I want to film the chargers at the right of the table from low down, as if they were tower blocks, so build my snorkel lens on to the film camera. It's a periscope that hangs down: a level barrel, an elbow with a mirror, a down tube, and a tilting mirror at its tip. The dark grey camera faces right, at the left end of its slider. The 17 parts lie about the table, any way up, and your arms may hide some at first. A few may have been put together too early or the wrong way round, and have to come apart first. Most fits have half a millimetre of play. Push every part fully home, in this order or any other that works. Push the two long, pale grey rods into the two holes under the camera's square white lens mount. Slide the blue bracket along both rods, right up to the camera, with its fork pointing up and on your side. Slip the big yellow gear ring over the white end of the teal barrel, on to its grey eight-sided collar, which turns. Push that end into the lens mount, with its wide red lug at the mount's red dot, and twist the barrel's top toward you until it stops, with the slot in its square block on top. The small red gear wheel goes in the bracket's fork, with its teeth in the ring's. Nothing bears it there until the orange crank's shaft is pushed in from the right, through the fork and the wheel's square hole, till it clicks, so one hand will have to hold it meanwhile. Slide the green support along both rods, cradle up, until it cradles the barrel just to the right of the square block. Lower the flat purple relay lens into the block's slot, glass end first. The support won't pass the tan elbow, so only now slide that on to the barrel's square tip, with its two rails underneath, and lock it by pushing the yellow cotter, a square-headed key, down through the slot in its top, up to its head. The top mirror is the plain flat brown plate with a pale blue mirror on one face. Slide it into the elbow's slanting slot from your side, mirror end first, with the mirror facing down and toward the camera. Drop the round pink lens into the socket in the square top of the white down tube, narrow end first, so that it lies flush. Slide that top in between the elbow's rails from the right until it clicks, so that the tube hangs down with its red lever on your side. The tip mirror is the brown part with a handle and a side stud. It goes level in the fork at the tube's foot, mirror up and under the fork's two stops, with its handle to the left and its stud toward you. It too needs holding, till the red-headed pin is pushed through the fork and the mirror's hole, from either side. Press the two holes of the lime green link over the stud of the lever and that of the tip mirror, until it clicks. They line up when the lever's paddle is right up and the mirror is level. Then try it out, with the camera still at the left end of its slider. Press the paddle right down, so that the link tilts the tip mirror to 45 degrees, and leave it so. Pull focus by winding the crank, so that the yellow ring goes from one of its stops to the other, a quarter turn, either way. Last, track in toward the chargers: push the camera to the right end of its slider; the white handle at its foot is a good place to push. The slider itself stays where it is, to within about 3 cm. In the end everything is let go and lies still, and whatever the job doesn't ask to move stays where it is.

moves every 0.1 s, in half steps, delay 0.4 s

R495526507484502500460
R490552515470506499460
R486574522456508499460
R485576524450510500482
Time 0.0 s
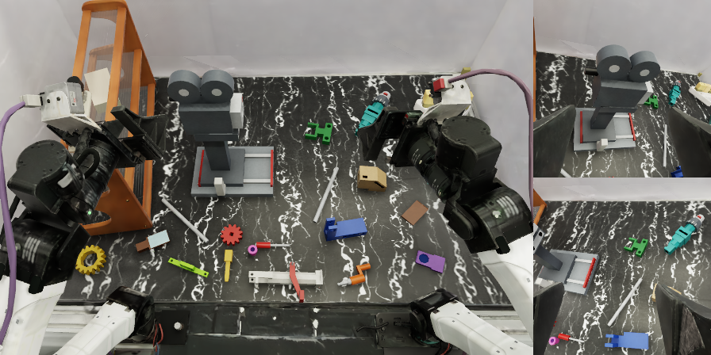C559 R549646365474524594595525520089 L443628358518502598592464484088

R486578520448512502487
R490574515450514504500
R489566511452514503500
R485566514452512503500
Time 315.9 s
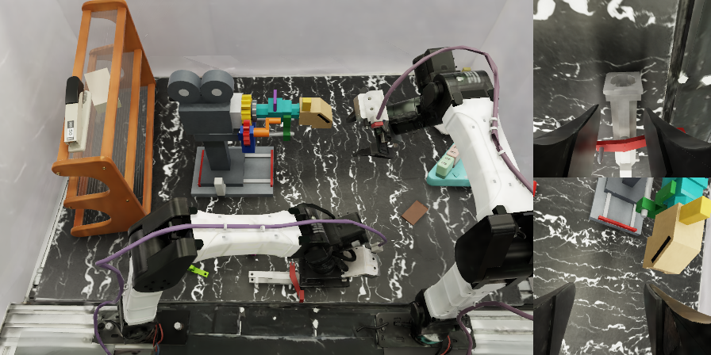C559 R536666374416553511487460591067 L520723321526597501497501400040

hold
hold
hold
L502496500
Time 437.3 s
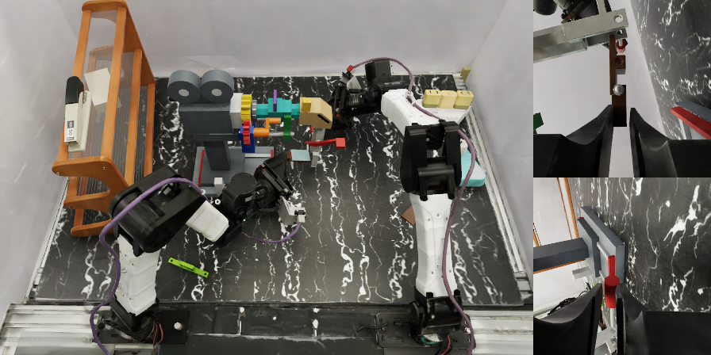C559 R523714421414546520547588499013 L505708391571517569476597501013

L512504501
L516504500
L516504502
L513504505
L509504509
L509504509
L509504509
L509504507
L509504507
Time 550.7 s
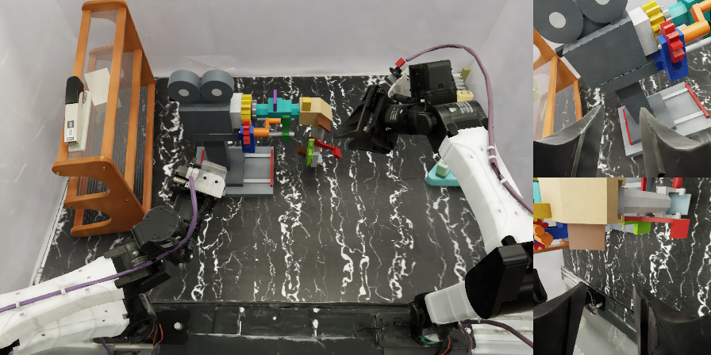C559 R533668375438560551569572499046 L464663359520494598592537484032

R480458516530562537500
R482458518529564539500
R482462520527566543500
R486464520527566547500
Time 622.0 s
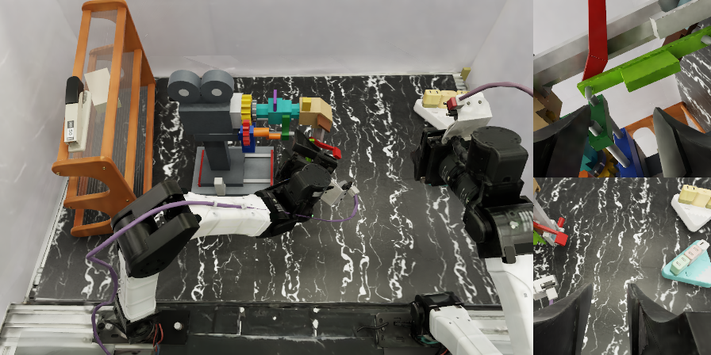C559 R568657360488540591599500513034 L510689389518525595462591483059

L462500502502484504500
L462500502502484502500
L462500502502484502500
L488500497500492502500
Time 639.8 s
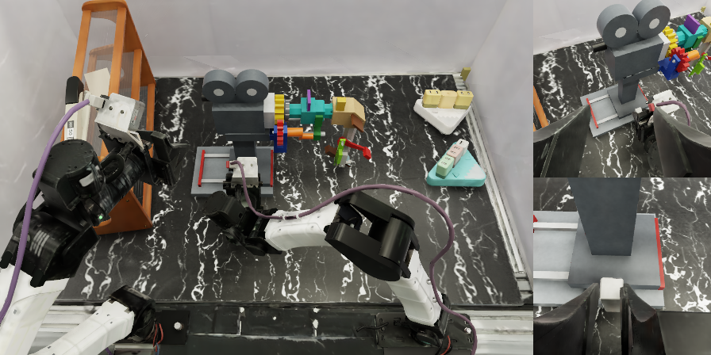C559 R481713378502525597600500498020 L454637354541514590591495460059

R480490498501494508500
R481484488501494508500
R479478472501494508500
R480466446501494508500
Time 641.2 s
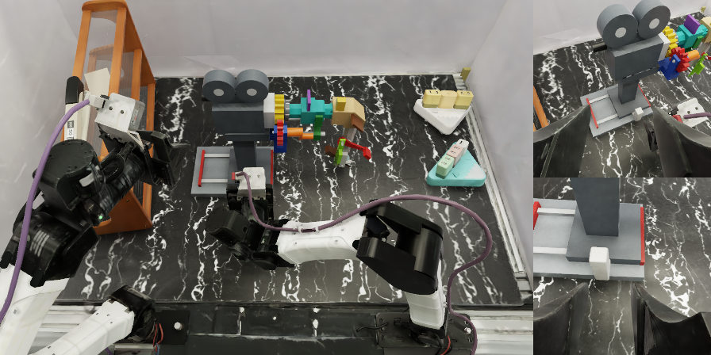C559 R487705367501526597600500499041 L454637354541514590591495460059

R560476493493490493500
R579474489491490491500
R562474493493492495500
R558470493494492497500
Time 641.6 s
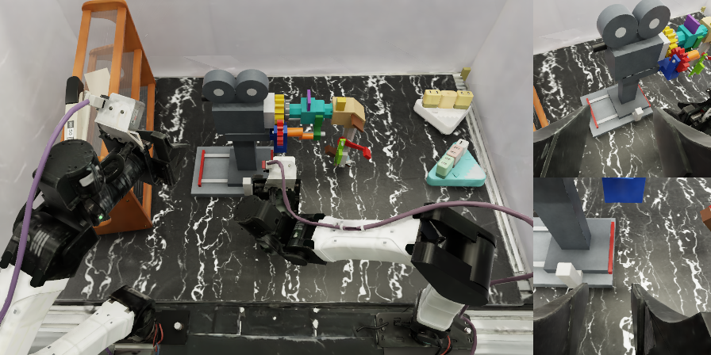C559 R499696366501526597600503498041 L454637354541514590591495460059

R559478491493490493500
R577484489491488489500
R561486491493490491500
R557480492493490493500
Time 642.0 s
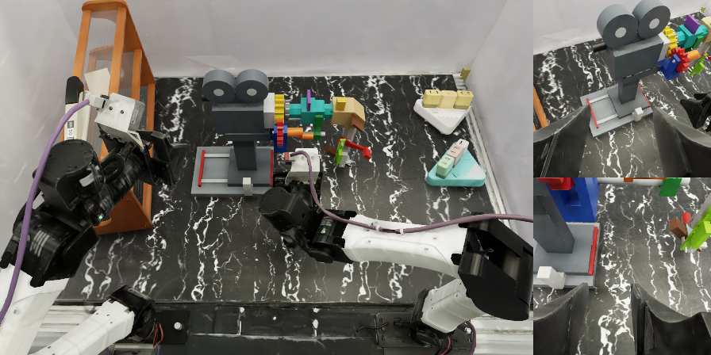C559 R509689366500527596600504499041 L454637354541514590591495460059

R557484490491488491500
R571484488489488489500
R557490490491490491500
R553486488493488491500
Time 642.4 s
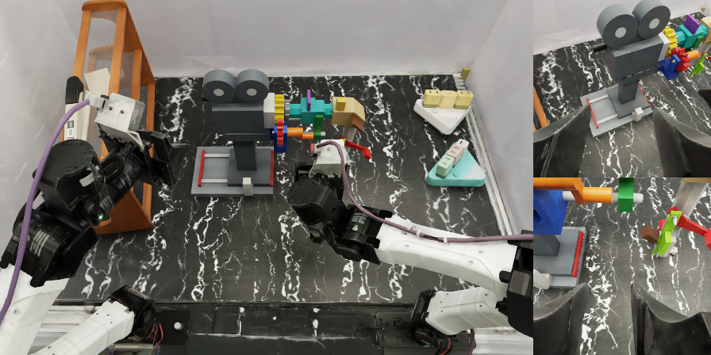C559 R520683365498528596600504500041 L454637354541514590591495460059

R553492488491486489500
R567486490489486489500
R551488490491488491500
R547484489491486493500
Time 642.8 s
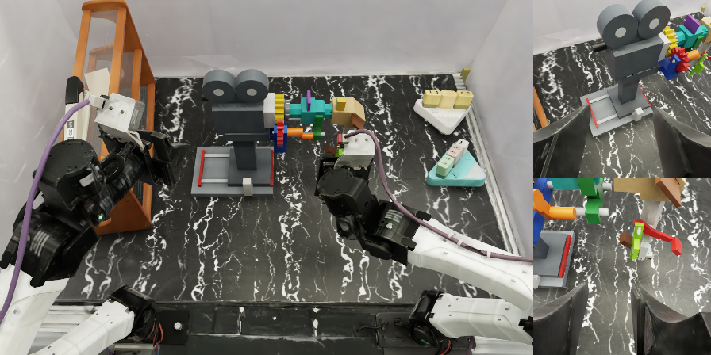C559 R530677364498530595600504501041 L454637354541514590591495460059

R543480489491484491500
R555466492493484493500
R543460493498486498500
R539456492498482498500
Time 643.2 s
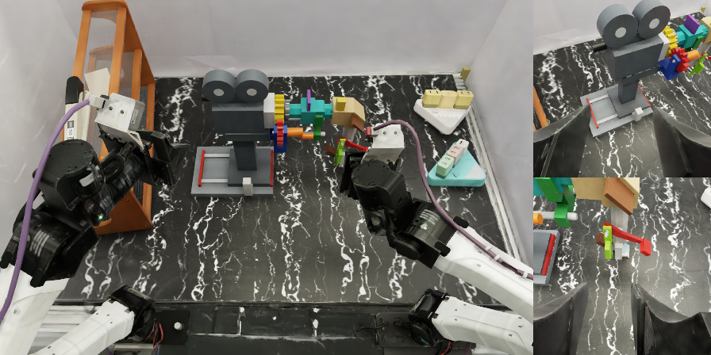C559 R542673363498532595600503502041 L454637354541514590591495460059

R535462492496480496500
R544462495496482496500
R534464494498482496500
R539454492498478498500
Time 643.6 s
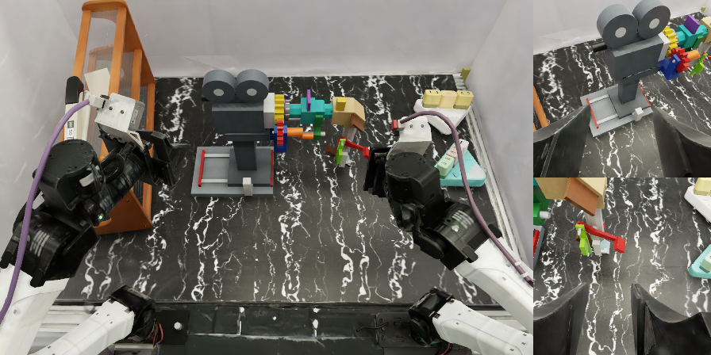C559 R552669362498535594600501502041 L454637354541514590591495460059

R551446490496476496500
R538454494498478498500
R502470496500476498500
R464496500500470498500
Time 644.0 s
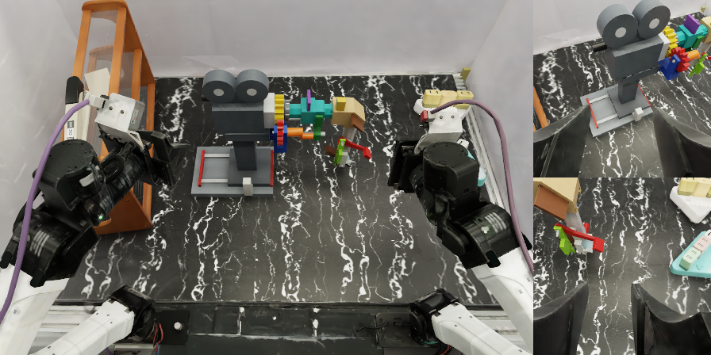C559 R562665361499538593600500501041 L454637354541514590591495460059

R466500504500476498500
R475494507502482500500
R479492508504486500500
R483492508504488500500
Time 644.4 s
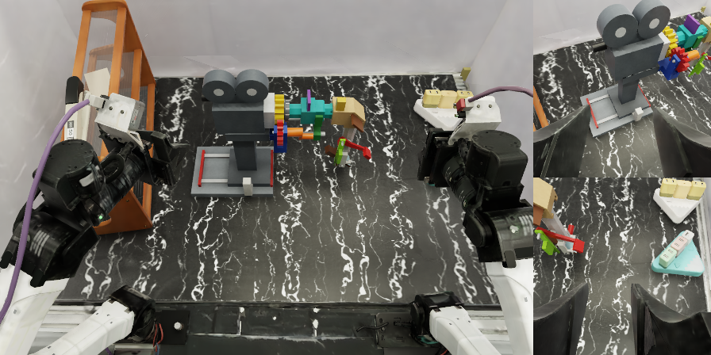C559 R573658359499539592600500500041 L454637354541514590591495460059

R489490507506492499500
R495490509506496499500
R499490508
R501492508
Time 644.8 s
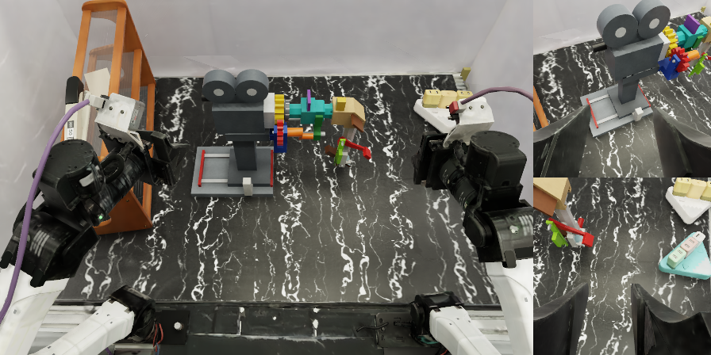C559 R570659359492541591600500509041 L454637354541514590591495460059

R502494504
hold
hold
hold
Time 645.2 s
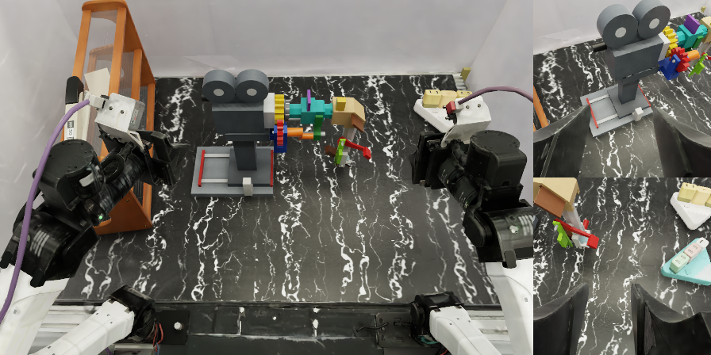C559 R568658359489540591599500512041 L454637354541514590591495460059

hold
L511526505496496500486
L521554512492490503486
L526572517488486503489
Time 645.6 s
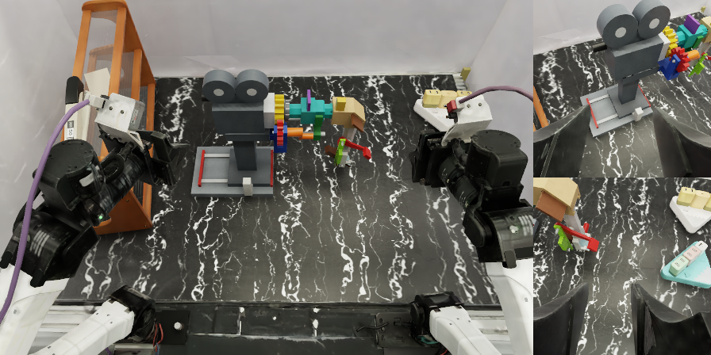C559 R568657360489538592599500512041 L454637354541514590591495460059

L521574524490480503500
L516568530492474501500
L516562532494474499500
L520564532494474499500
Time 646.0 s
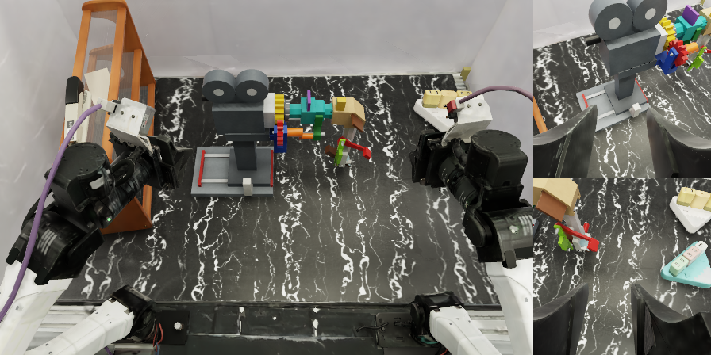C559 R568657360489538592599500512041 L457643354542519589591495458045

L520564532494472499500
L519560530496474498500
L521562530496474498500
L521562530496474496500
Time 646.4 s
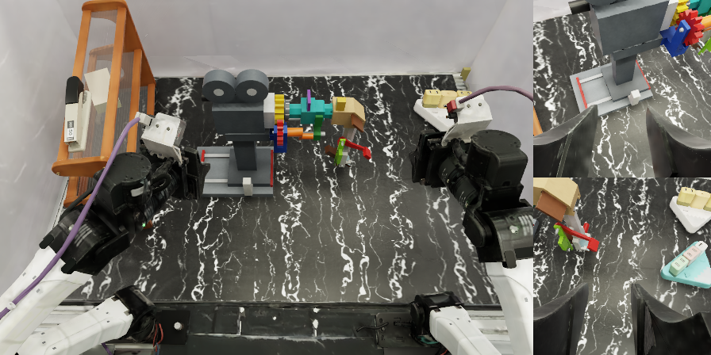C559 R568657360489538592599500512041 L462655356536527589593496463045

L521560528496476496500
L523562526494476497500
L523562526496476496500
L525562525496476496500
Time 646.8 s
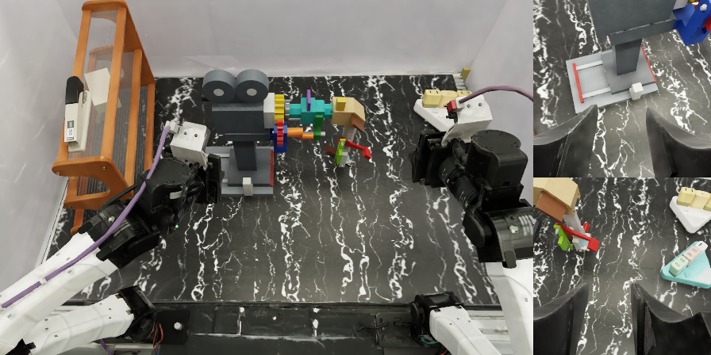C559 R568657360489538592599500512041 L467670360526535590596498473045

L525568525494476497500
L523566526494476497500
L523562524496478496500
L514542517498482496500
